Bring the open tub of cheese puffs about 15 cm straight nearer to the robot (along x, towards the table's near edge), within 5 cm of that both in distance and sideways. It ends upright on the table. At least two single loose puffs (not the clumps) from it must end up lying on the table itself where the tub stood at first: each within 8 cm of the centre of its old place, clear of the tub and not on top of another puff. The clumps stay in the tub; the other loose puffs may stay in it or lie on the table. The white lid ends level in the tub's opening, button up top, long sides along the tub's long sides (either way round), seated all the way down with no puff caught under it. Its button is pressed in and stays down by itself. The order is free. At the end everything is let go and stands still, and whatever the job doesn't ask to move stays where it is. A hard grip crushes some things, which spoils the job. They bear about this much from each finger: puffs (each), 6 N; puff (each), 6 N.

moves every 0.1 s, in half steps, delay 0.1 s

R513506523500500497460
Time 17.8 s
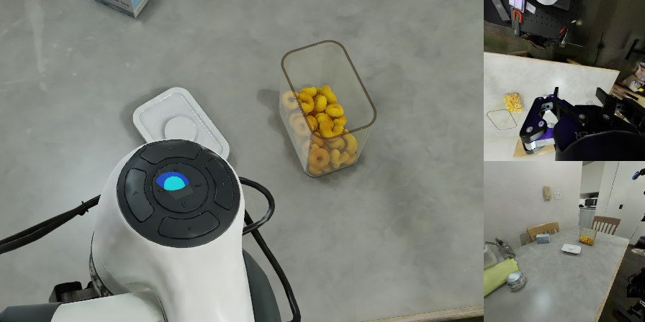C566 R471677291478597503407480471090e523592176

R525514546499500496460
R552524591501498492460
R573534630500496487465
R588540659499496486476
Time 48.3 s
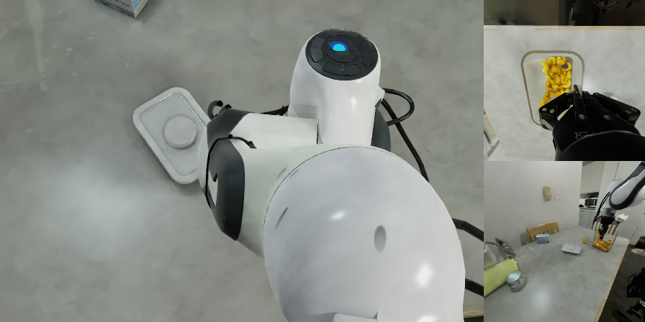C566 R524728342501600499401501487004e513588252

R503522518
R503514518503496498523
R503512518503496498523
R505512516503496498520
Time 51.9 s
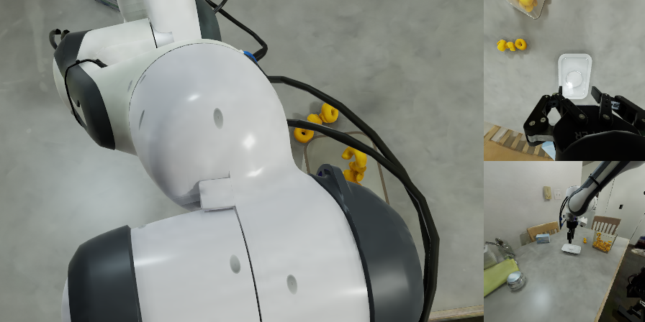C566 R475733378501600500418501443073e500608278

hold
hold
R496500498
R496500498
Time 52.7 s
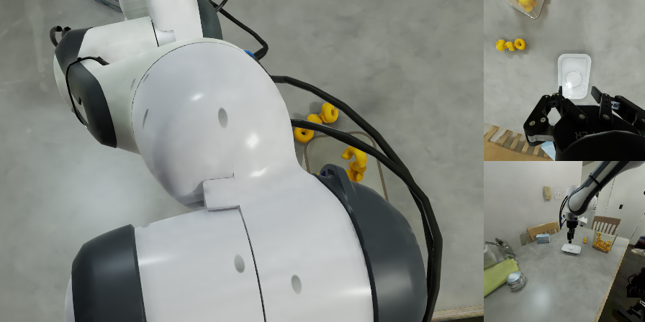C566 R475732378500600499418500443073e501608278

R514482489502504499468
R526464481502508499468
R551430461502514499472
R573400440502520496483
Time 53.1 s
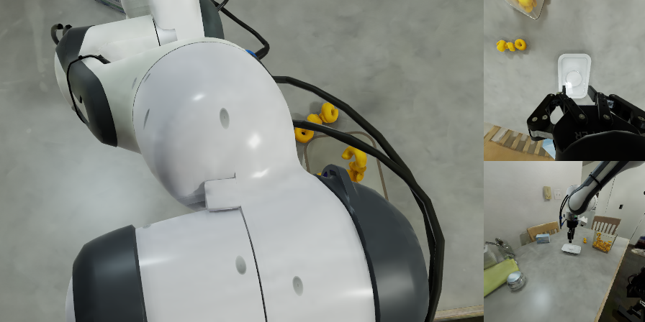C566 R476731378499600500417499444052e501606276

R597384416502528493493
R610378399502534493500
R620396384502540493500
R627418373502546493500
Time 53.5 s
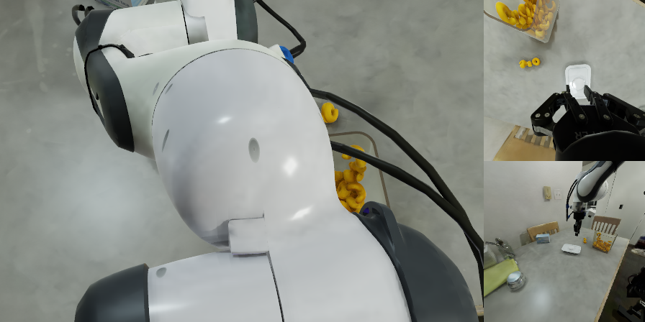C566 R488716371501600500412501453040e505597266

R634440369504548492500
R634456366504550492500
R626474375505546494500
R617486383505540494500
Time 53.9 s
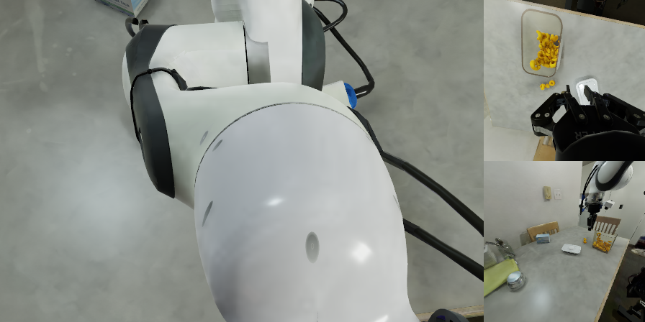C566 R508707356504600499404503473040e509587251

R590504410508528494500
R566518435508518494500
R537516462508510494500
R518512481508506494500
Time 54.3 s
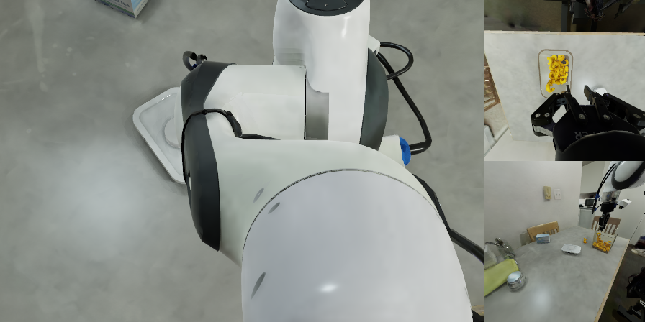C566 R521707343504600498401503485040e511583241

R511504494508504494500
R509498498508504494500
R510496500508504494500
R510496500508504494500
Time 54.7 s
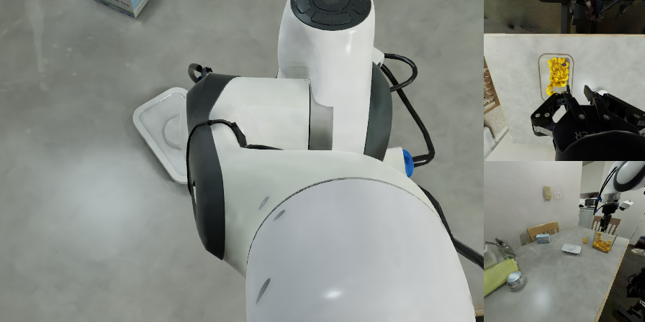C566 R522709342504600498401504486040e511583240

R509496498506504495500
R505496496505502496500
R503498498
hold
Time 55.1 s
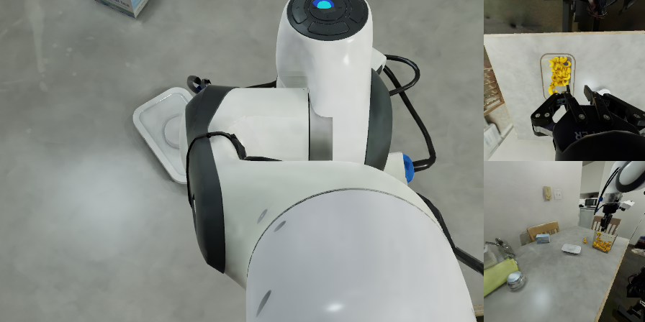C566 R523708341506600501401506488040e511583239

hold
hold
hold
hold
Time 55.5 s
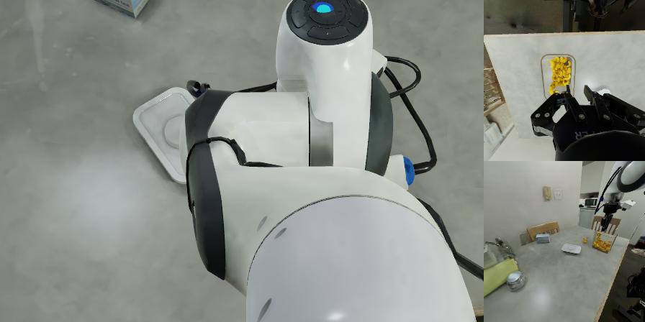C566 R523708341506600501401507488040e511582238

hold
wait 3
R501524502500500500494
R503548500500500500494
R506580498
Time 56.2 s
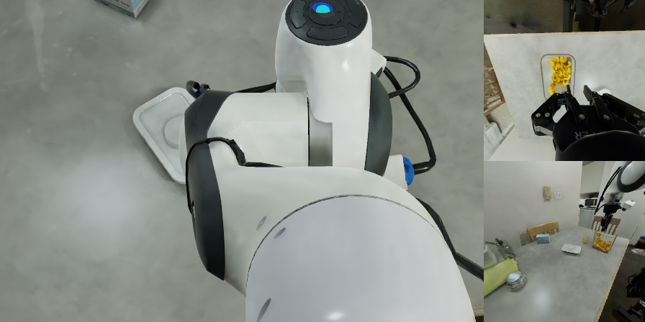C566 R523709341506600502401507488036e511583239

R508602497
R509600498
R507590500
R505570504
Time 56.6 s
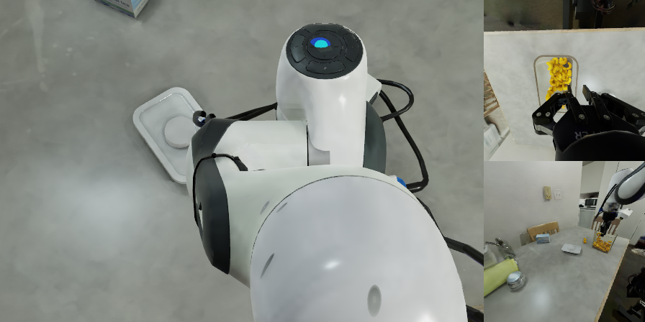C566 R524721340506600502401506488034e511585245

R506556505
R504534505
R504520505
R504510505
